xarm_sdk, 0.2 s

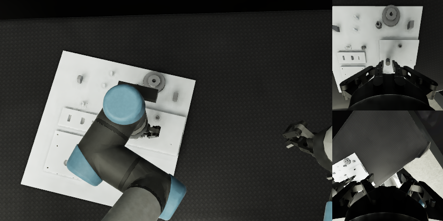R 331 -244 318, 0 2 -100, -67 -74 -1, 85. L 446 104 73, 1 0 -100, -28 -96 0, 28. Camera 246 34 1099, 24 -1 -97, -5 -100 0
right.set_servo_cartesian([330.8, -243.9, 318.0, -179.2, 1.1, -42.0])
right.set_gripper_position(850)
left.set_servo_cartesian([445.9, 104.2, 73.4, -179.8, -0.4, -16.0])
left.set_gripper_position(282)

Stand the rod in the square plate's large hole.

left.set_servo_cartesian([444.1, 105.5, 68.4, -179.7, -0.2, -16.0])
left.set_gripper_position(283)
